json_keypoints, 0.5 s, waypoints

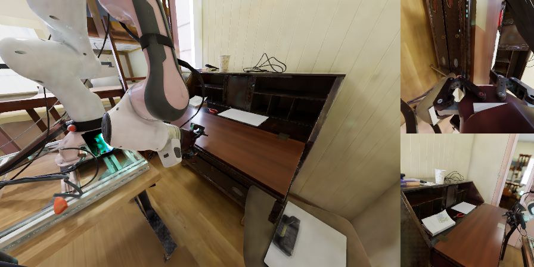R 286 -364 1, 85 -4 -53, 53 -3 85, 74. Camera -36 -645 290, 64 59 -49, 67 -74 -2
{"arm": {"points": [184.2, -359.1, 64.6, 260.8, -362.4, -39.0, 310.8, -365.1, 41.1]}}

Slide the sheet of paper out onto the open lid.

{"arm": {"points": [178.6, -363.8, 63.3, 244.3, -367.6, -47.5, 302.0, -370.1, 26.8]}}
